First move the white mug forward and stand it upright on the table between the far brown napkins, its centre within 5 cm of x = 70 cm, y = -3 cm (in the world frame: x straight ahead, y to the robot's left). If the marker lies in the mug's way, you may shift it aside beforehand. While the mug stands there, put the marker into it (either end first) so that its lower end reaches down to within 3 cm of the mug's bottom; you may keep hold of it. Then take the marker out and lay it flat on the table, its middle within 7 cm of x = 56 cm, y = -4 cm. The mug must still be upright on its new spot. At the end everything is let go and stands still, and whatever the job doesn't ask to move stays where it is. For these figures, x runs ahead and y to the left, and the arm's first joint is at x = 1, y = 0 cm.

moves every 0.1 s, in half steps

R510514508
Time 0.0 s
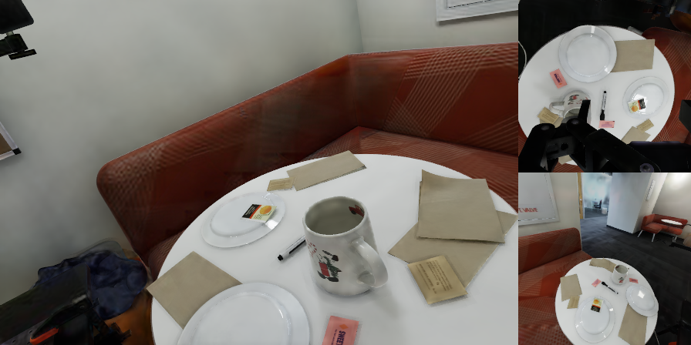C525 R455490311495599517434484574089e342417270

R520526515498498499500
R537546528496496499491
R550564539496492499491
R551568541496492501494
R553572542496490501494
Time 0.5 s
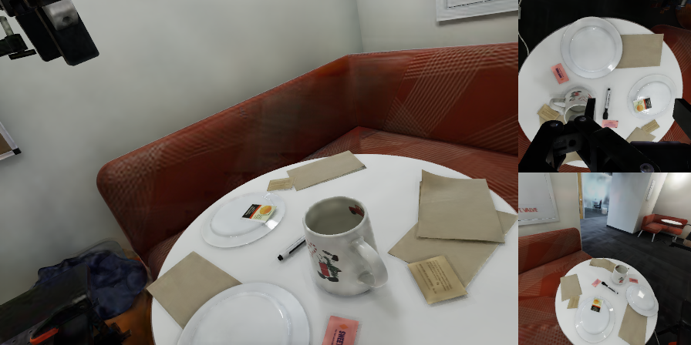C525 R461498316496599514432487573079e350414273

R555572543496490501494
R559570544496490501500
R563570545497492501494
R565568546498492499494
R566568546498492499500
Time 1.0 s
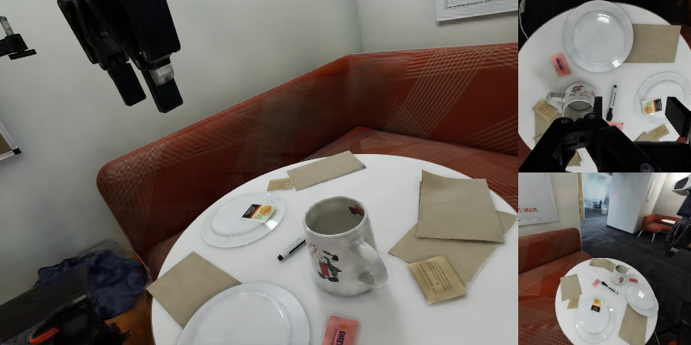C525 R470512323496599510429490570067e364411281

R569568545496490501494
R569568545496490501494
R571568546496490501500
R569570545497492501495
R567572545497492501495
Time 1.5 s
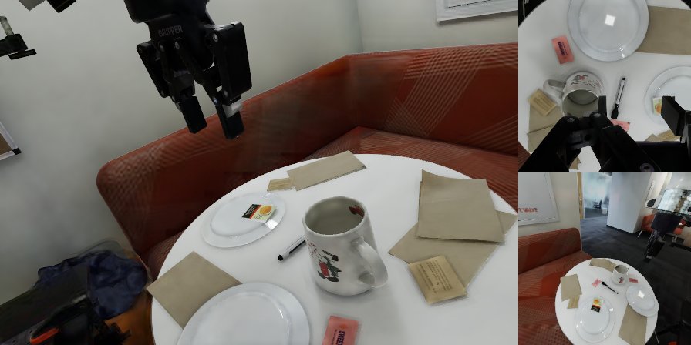C525 R479524330496600506426493567059e377411291

R567574545498492499500
R564578541498492499500
R560582540498492499500
R556582539498494499500
R543558530
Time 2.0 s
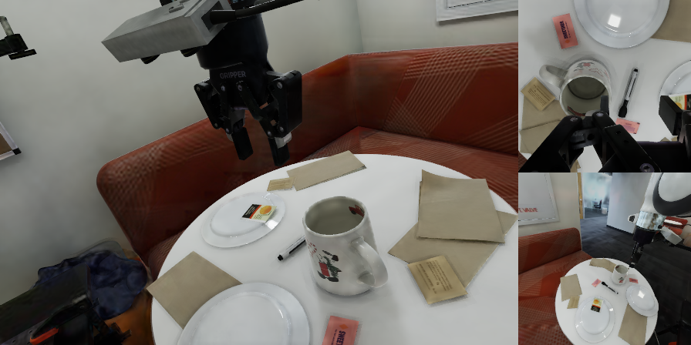C525 R490539337496600503424495564055e392415303

R537554528500496500495
R532548524502496501495
R530546523
R527542520
R523538519
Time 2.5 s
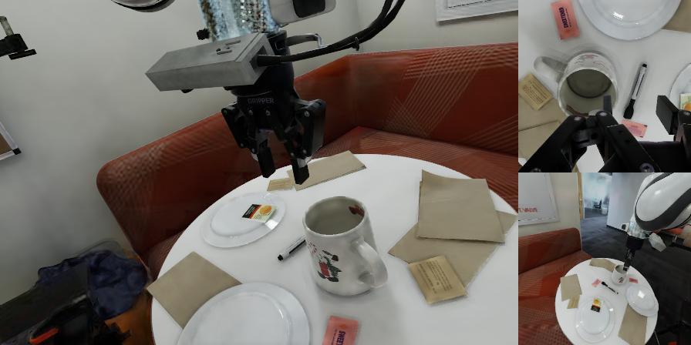C525 R494548340496600502423495563050e400419309

R518528515
R516522514
R515518512
R513518511
R513520511
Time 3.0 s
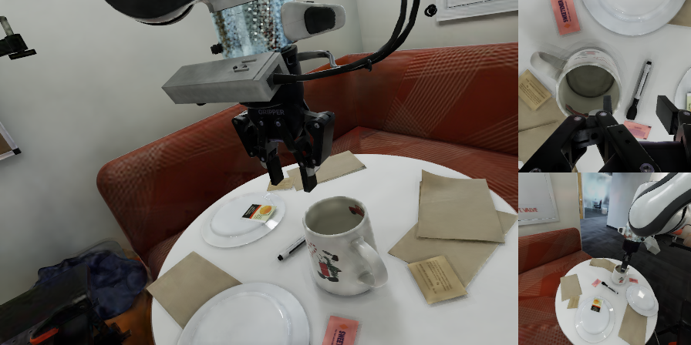C525 R495552341496600502423495563050e403421312

R511520510
R511518510
R510512508
R508506507
R509504505
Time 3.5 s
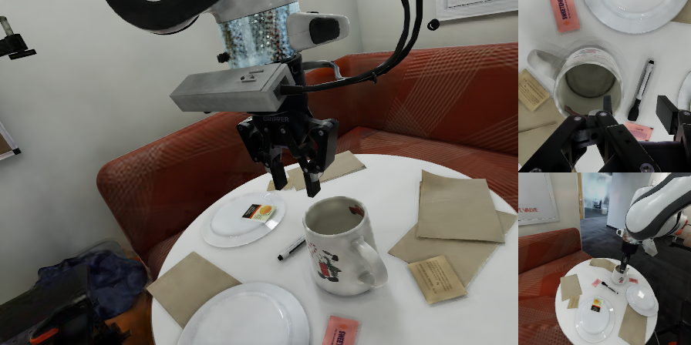C525 R496555342495600502423495563050e405422313

R507502505
R505502504
R504502501
hold
hold
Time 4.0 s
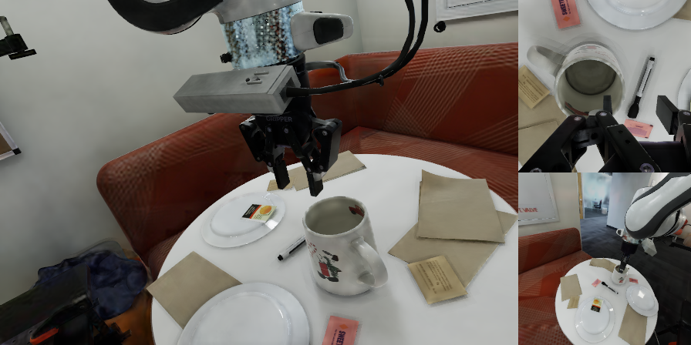C525 R497555342496600504422494563050e406423313

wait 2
R501520498
R501540496
R502564494498500499495
R502582494498500499495
R499576496498500499494
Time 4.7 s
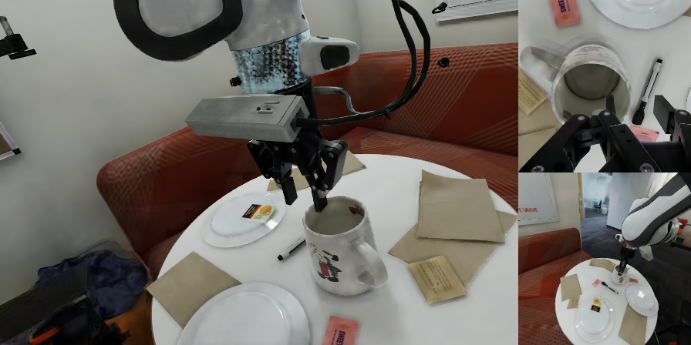C525 R498563342496600504422495563045e409426315

R499564497
R499540497
R501522498
R502506501500500500460
R502498501500500500460
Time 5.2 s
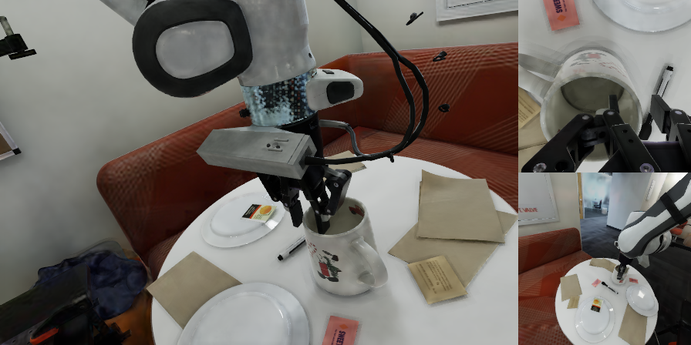C525 R497571342496600503422495563034e413429318

R502496501500500500461
R500496500500500500472
R498498499500500500482
R498498499500500500493
R498498499500500500494
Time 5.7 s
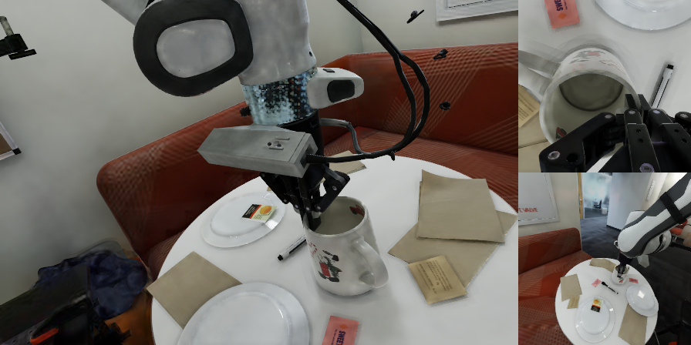C525 R498571342496600503422495563007e413429318

R498498499500500500494
R498498499500500500494
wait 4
R498478499
R499460502
R509430524500502500494
R518402546499506502494
R527410569499510502494
R533430581497514501494
R536460585496516501494
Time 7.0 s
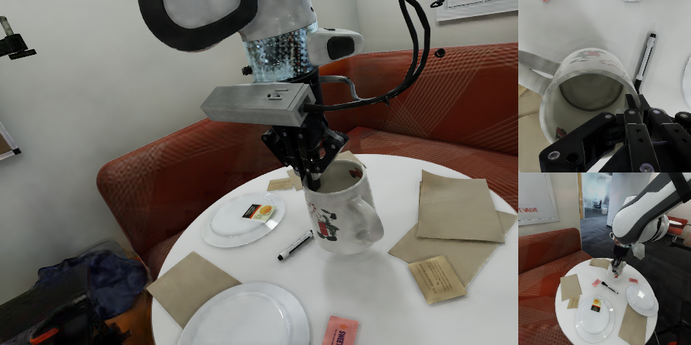C525 R501561351496600506424493565007e410428318

R528480559493512502494
R534496561493512502494
R540500567493514502494
R546500580493516502494
R539498564493512502494
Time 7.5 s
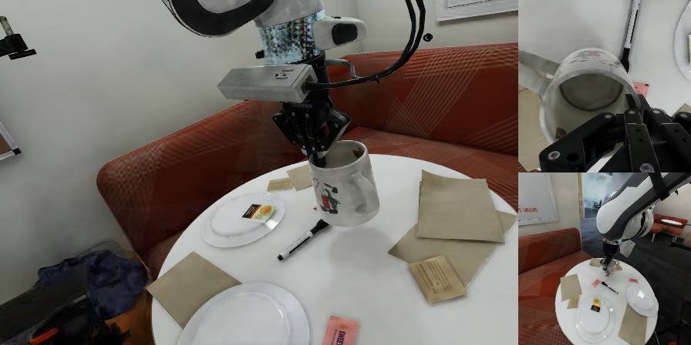C525 R507559365497600506430493571007e413432324

R539498571494514500494
R542496574494516500494
R545496583495516502494
R538494568495512502494
R539502571495514502494
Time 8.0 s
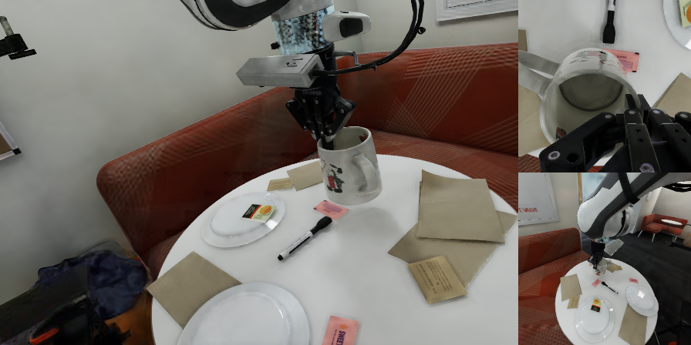C525 R512559378497600506435493575007e417440330

R541508571496514501494
R539512575496516501494
R530510559496512501494
R523520544495510502494
R515528531495508502494
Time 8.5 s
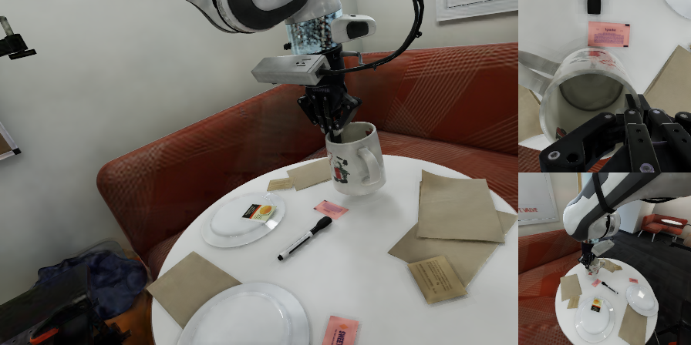C525 R517563387497600505439494579007e421448334

R512530521495506502494
R510528520497506501494
R507518517497506501494
R505512515
R506508513
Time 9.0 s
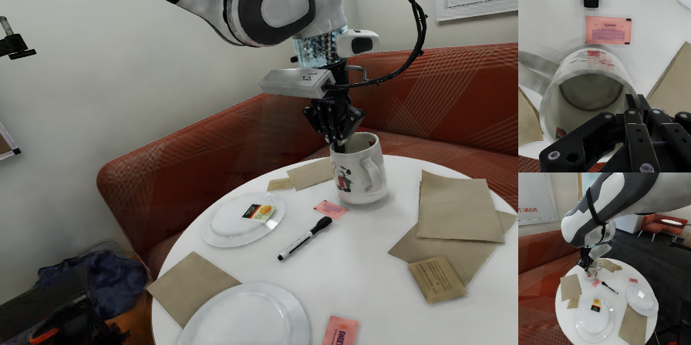C525 R518568389497600504440495579007e423453336

R504510512
R504512512
R504514512
R506510513
R509504512
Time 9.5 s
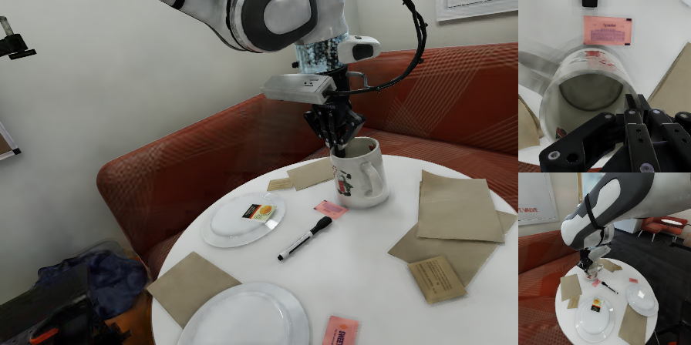C525 R518571389496600504440494580007e424454337

R507504511
R507504511
R506504508
R506504508
R504504508
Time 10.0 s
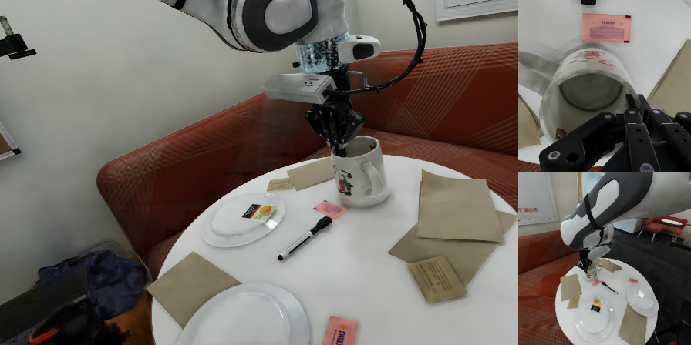C525 R519571390497600504441494580007e424455337

R502504505
R501504504
hold
hold
hold
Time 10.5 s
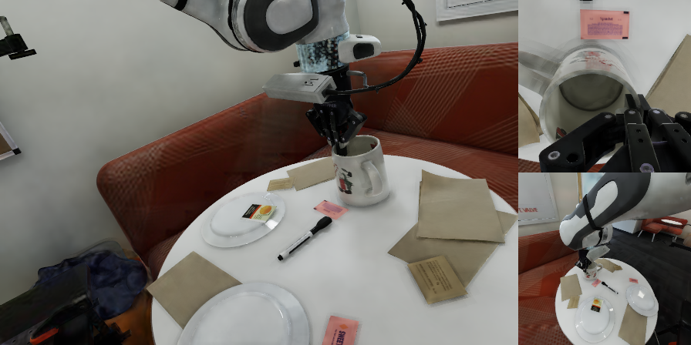C525 R519571391497600505442495581007e424455337

R498502499
R498502499
R498502499
R499502497
R499502497
R497502497
R499502497498498499534
R499502497498498499534
R499502497498498499531
R502500494500500500521
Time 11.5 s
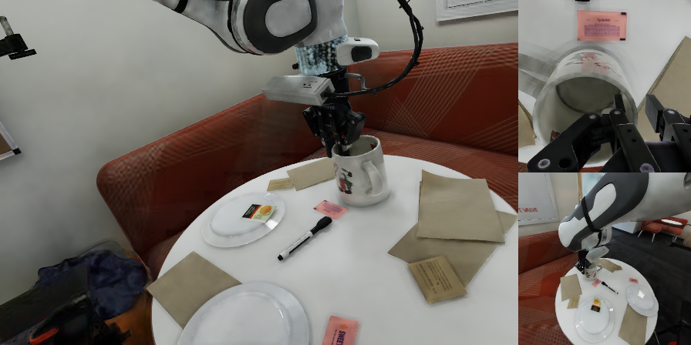C525 R518572391497600504441495581034e424456338

R505496493500500500511
R507494492
R505494493
R502496494
R499496497
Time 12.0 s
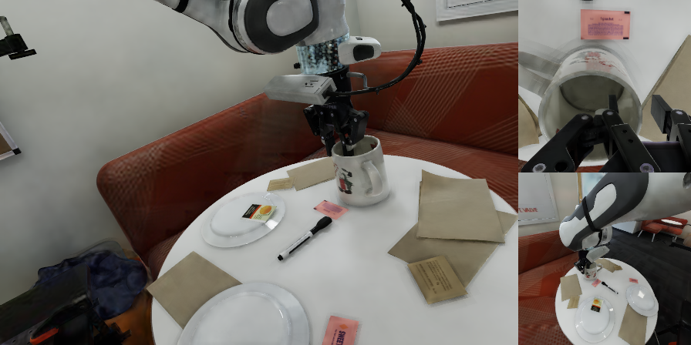C525 R519571391497600504441495581040e424456338

R498498499
R496498501
R496498501
R496498501
R496478501
R496460501
R496420501
R492388497
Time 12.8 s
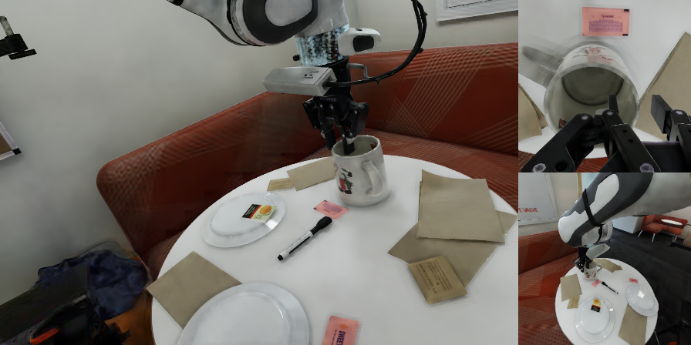C525 R520568391498600504441495580040e424455337

R474392476501500498500
R455410453501502496500
R442442442501504496500
R426474427502502494506
R419494423503502491506
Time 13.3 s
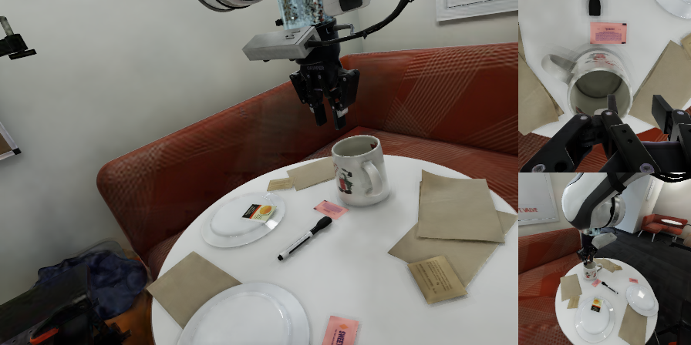C525 R516552385500600506441495581044e417441331

R411506416504500489500
R408512413505500487500
R406512412505500487500
R406510412507500487500
R408516413507500487500
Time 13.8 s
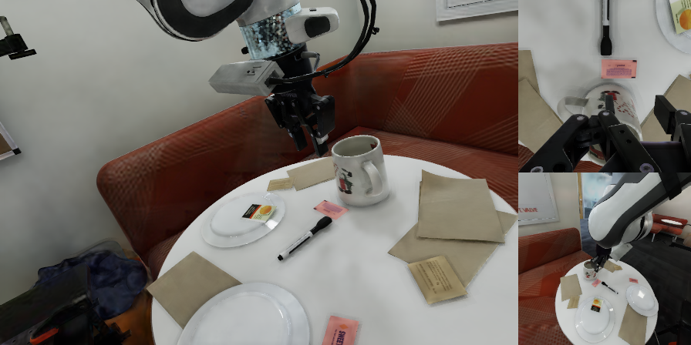C525 R504557372507599508442498581046e409430325

R413522417507500486500
R416526420507500486500
R436516442508500490500
R443516450507502492500
R454514461509502493500
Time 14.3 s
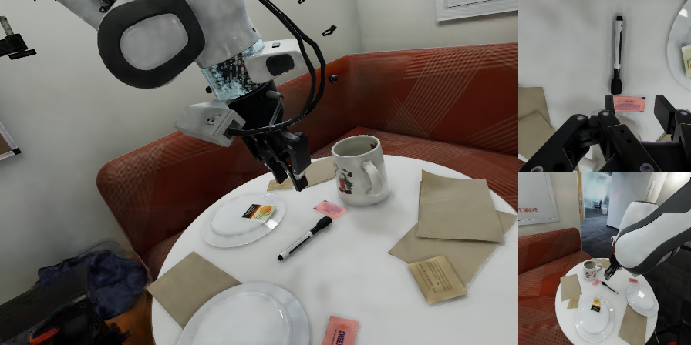C525 R494562360513599509441500581046e404424320

R459516465509502493500
R463516466506502494500
R468512470506502494500
R476504477506502496500
R481500481506502496500
